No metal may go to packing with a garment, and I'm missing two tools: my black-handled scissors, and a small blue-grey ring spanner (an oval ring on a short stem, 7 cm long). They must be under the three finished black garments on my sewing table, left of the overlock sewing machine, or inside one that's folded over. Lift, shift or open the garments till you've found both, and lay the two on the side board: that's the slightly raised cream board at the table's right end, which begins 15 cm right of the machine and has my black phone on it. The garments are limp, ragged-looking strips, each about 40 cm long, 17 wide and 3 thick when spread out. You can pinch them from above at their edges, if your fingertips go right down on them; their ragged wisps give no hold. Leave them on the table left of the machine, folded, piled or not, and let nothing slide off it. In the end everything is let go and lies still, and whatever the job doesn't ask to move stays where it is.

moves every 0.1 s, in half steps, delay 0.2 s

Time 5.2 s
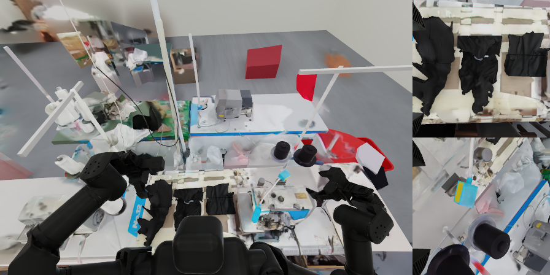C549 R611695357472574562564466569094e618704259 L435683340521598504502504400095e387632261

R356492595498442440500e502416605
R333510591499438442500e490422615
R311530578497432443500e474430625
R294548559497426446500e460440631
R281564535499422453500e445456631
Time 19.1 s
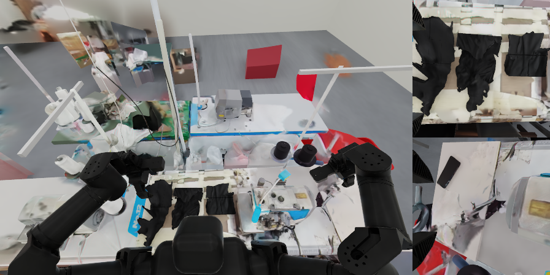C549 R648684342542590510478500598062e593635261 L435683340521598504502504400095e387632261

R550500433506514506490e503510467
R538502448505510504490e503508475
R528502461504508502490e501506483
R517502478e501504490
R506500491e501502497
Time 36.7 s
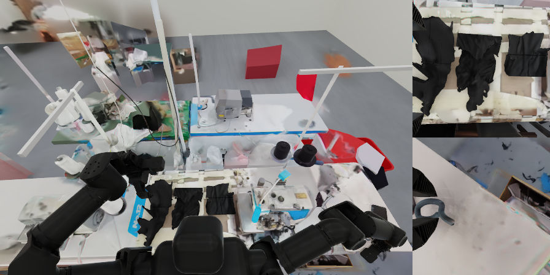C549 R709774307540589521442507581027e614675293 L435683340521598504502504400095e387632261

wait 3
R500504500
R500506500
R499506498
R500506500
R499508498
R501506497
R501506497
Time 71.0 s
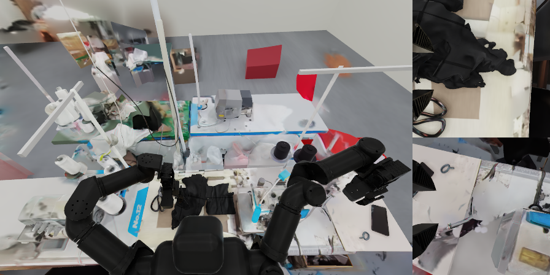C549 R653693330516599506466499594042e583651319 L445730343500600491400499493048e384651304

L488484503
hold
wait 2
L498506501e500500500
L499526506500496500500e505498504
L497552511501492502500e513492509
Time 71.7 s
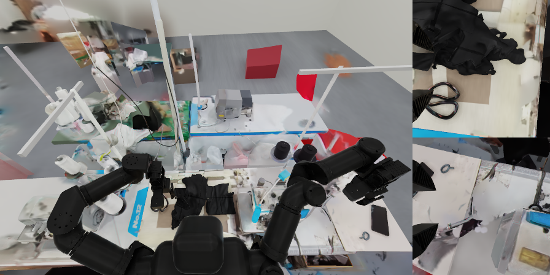C549 R653693330516599506466499594042e583651319 L440726345500600496400500491048e379651298

L492578517503488505500e518488514
L484596520504486507500e525486517
L472608520506488506500e529484520
L459612521509490506500e531484519
L446610520511492507500e533484519
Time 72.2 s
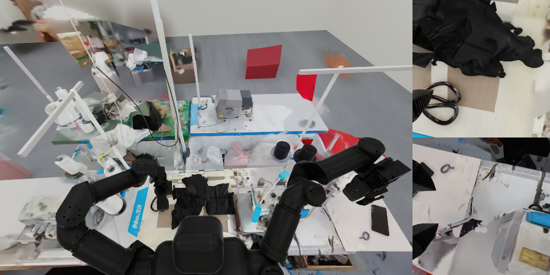C549 R653693330516599506466499594042e583651319 L437745350498600501402498481048e383648301

L441604518516496507500e535484518
L437592513515502505500e534484516
L438576506514506503500e533484515
L441562504514508503500e532486513
L448548497512510500500e528488511
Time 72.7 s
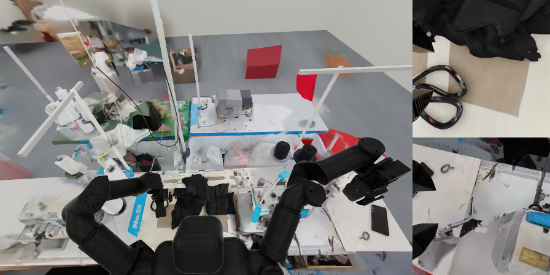C549 R653693330516599506466499594042e583651319 L424769356495599516402498480048e391644305

L459534495509510499500e524490508
L468522494504508500500e518492505
L483512496503506501500e509496504
L492506498e504498502
hold
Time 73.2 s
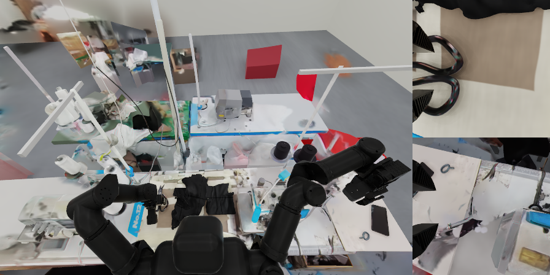C549 R653693330516599506466499594042e583651319 L415777356497597524401500488048e396642307

hold
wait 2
L500504500
L500508500
L499510503
L499508503
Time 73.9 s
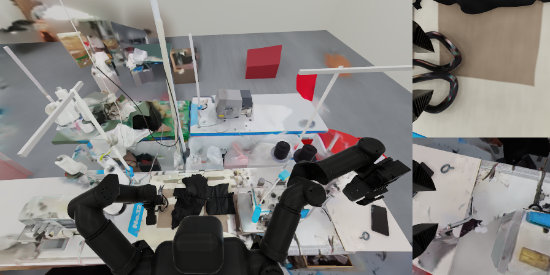C549 R653693330516599506466499594042e583651319 L415778356497597524401500489048e397642308

L500508504
L500508504
L500510504
L500506504
L500506504
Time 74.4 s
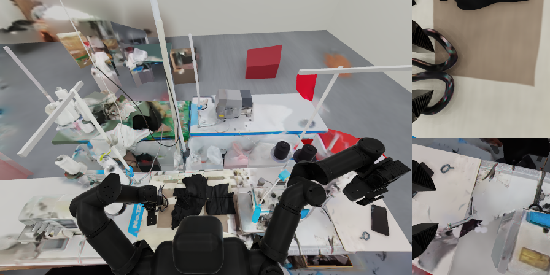C549 R653693330516599506466499594042e583651319 L415781356497597524401499489048e397644309

L501508506
L500510504
L501508502
L500500500
L500500500
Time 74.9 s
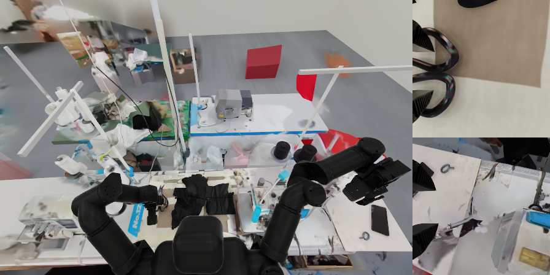C549 R653693330516599506466499594042e583651319 L415781357497597525401499489049e397645310

hold
hold
L501492502
L500488500
L500490500
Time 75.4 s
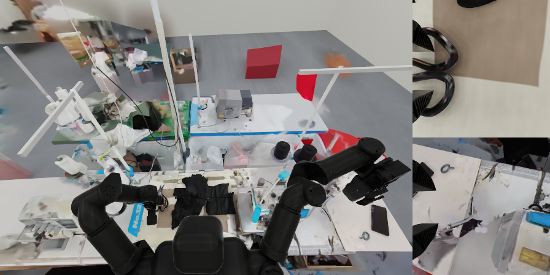C549 R653693330516599506466499594042e583651319 L415781357497597524401500489049e397644310

hold
L501500497500500500460
L501500497500500500460
L500500500501500502460
L498500501501500502472
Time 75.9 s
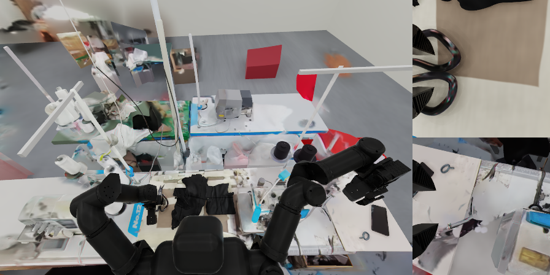C549 R653693330516599506466499594042e583651319 L415780357497597524401500489028e397643309

L500500500500500500472
L501500502500500500472
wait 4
L500500500500500500514
L500500500500500500508
L500500500500500500506
hold
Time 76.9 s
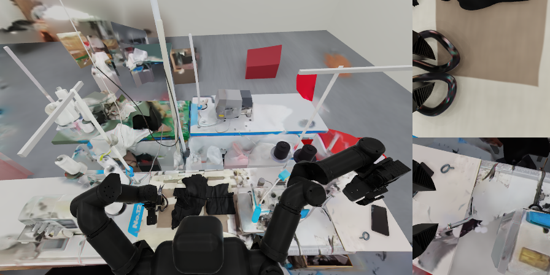C549 R653693330516599506466499594042e583651319 L415780357496597524401499489034e397644310

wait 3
L500500500489500497500
L501500502479500497500
L499500510477500498500
L498504508475500497500
L497504507485500498500
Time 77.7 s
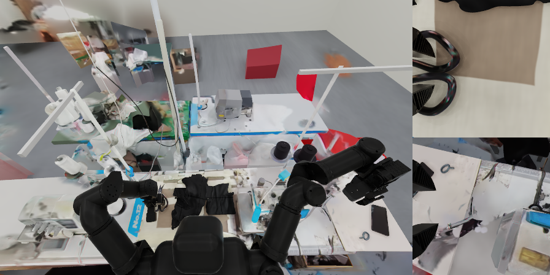C549 R653693330516599506466499594042e583651319 L415780356498599512401500489035e399645312

L498502508
L502502499500500500465
L502500499500500500465
L502500499500500500469
L501500497500500500469
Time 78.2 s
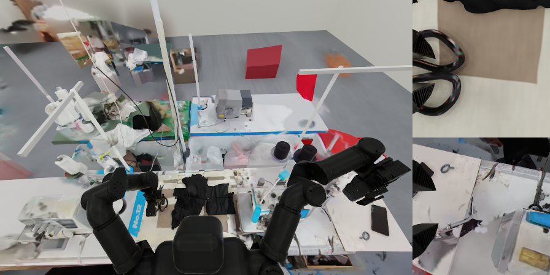C549 R653693330516599506466499594042e583651319 L414780358499600506401500489031e401646315

L501500497500500500469
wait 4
L504458491500508500490
L507414481500514500490
L514390484503518501490
L520390483503518501490
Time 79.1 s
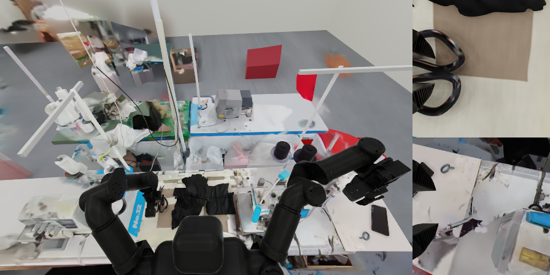C549 R653693330516599506466499594042e583651319 L416773354500600504400500494031e401643311

L535412480503524501490e499460442
L544432484504530500490e495474454
L556452479502534499490
L562462478502536499490
L539480487503522501490
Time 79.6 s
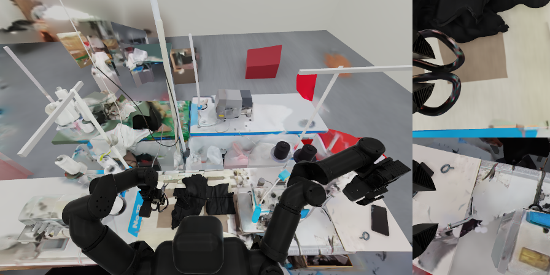C549 R653693330516599506466499594042e583651319 L424753348500600505401500516031e403633298

L539482487501522502490
L552478481500530500490e504496495
L544480487502522499490e495500496
L544482487502522499490
L557478481500530500490
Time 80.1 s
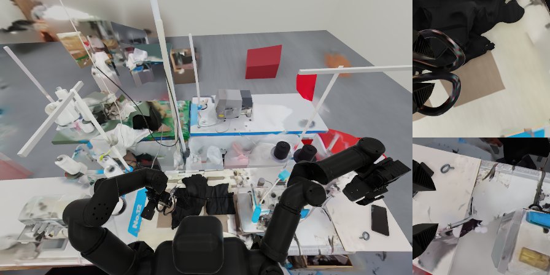C549 R653693330516599506466499594042e583651319 L437748343501600505408499539031e406630296

L545482486500524500490
L542482488503522501490
L552478481503530501490e507498503
L544482484502522499490e500502504
L545482486500522500490
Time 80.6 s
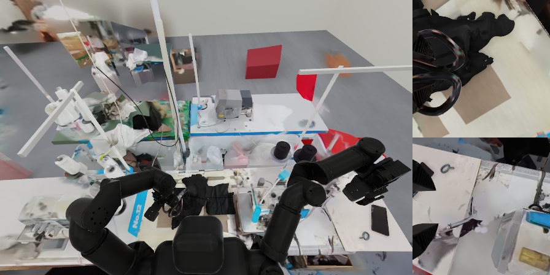C549 R653693330516599506466499594042e583651319 L448744338502600504418499558031e408629296

L556478479500530500490
L545482488502524499490
L544484487502522499490
L555480482500528500490e512504516
L545482486500522500490e504508518
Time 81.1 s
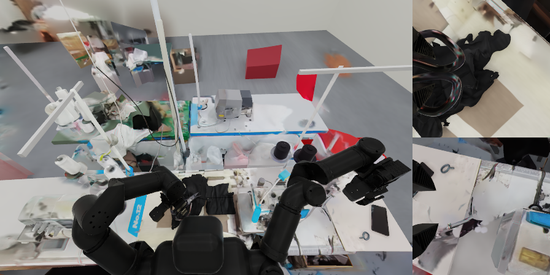C549 R653693330516599506466499594042e583651319 L458740333503600504432499573031e412628297

L541484491502520499490
L544482487502522499490
L547482485502524499490
L527488495500514500490
L523490495500510500490e499510517
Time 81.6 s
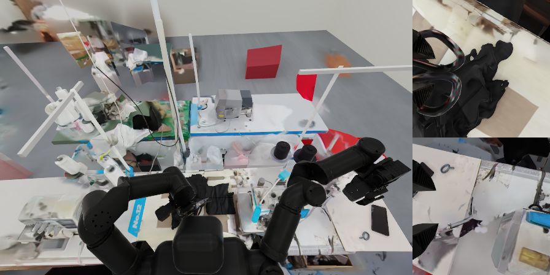C549 R653693330516599506466499594042e583651319 L469736329503600503448499586031e415629300

L523490495502510499490e498512520
L528490492500512496490
L521492496501510497490
L516492499500506500490
L513494499500506500490
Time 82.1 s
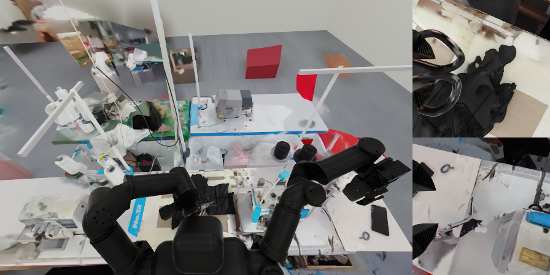C549 R653693330516599506466499594042e583651319 L474734327504600503456499590031e416630303

L512494500e499508513
L512494500502504499490e496510517
L513494499499504498490
L515494498499506498490
L510496501
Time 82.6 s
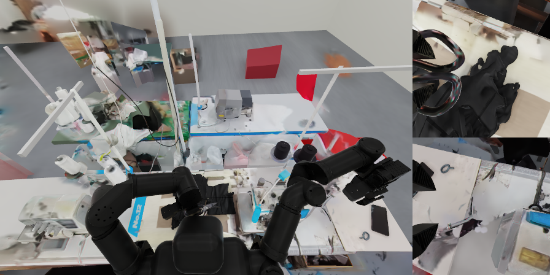C549 R653693330516599506466499594042e583651319 L476733326504600502460499592031e417631304

L506498501
hold
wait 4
L502504503e500504504
L502516503501502502490e501514521
L506536506499504503490e502530541
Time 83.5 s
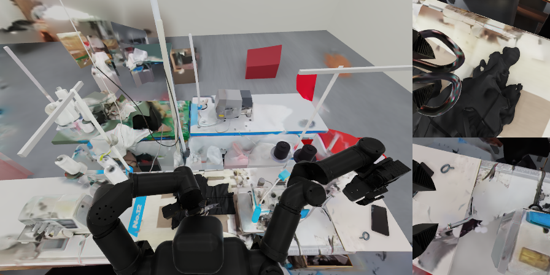C549 R653693330516599506466499594042e583651319 L478734326504600503462499592031e418634309

L510554501498506504490e503548562
L515566498498508504490e505568575
L522576491496508500490e503584581
L527582483494508499490e504600582
L528584477497508499490e507614578
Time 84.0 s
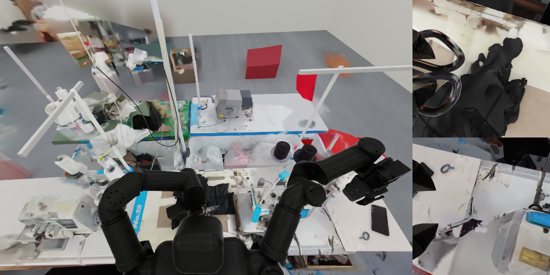C549 R653693330516599506466499594042e583651319 L480746327501600503467497594031e419646320

L531582471496508498490e509624570
L533578463493506497490e507628557
L535570462495504496490e509628544
L534560460494502494490e507622531
L528550459494500494490e504610518
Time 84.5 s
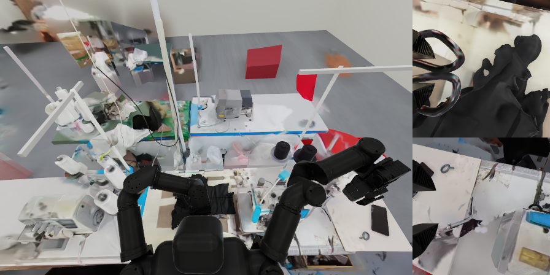C549 R653693330516599506466499594042e583651319 L487766323502600504472497596031e420674335

L524540466e506592510
L518528472e505570504
L512516481e503542501
L505506490e500518500
L501500494
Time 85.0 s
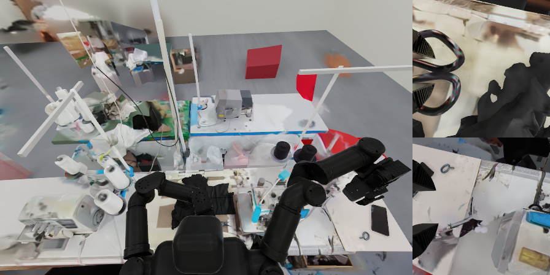C549 R653693330516599506466499594042e583651319 L492775316504600502472499596031e422694339

hold
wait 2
L501504497
L501508497
L500510500
L500512500
